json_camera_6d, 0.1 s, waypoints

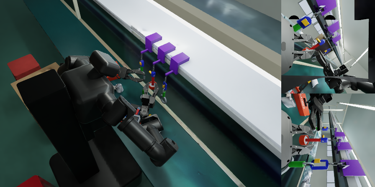R 79 -61 1445, 19 -79 58, 98 13 -13, 41. L 16 -116 1476, 94 21 -26, -24 97 -8, 31. Camera 1292, -1 -65 -76
{"right": {"position": [0.079, -0.061, 1.445], "rotation": [-0.024, -0.596, -0.802, 0.982, 0.135, -0.130], "gripper": 0.041}, "left": {"position": [0.016, -0.116, 1.476], "rotation": [-0.233, -0.133, -0.963, -0.236, 0.969, -0.077], "gripper": 0.031}}

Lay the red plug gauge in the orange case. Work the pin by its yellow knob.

{"right": {"position": [0.080, -0.061, 1.444], "rotation": [-0.027, -0.600, -0.800, 0.982, 0.134, -0.133], "gripper": 0.040}, "left": {"position": [0.011, -0.141, 1.478], "rotation": [-0.351, 0.339, -0.873, -0.107, 0.911, 0.397], "gripper": 0.032}}
